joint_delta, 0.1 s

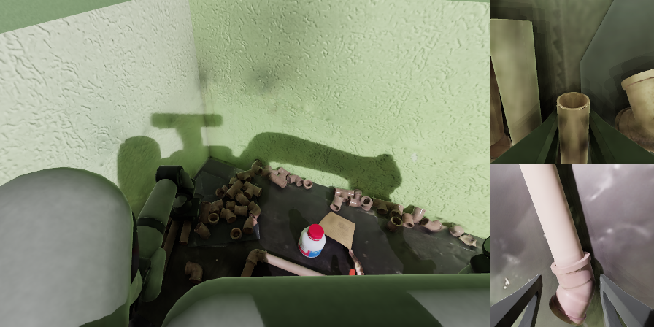R joints -9 86 -51 -95 -66 -39 -46, 161 -480 27, -38 -28 -88, 35 84 -42, 54. L joints -6 17 -4 -86 18 82 0, 469 260 12, 6 -1 -100, -3 -100 1, 25. Torso joints 706. Base. Camera 65 58 694, 70 0 -71, -1 -100 -1

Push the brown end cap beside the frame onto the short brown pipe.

R500500500500500502500501 L500500500500499500501475
